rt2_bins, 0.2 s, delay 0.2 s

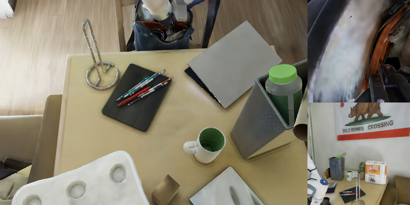R 380 87 -35, -22 35 -91, 97 14 -18, 6. Camera 1281 112 974, -45 -6 -89, -14 99 0

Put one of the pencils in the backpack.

0 128 128 124 128 128 128 255
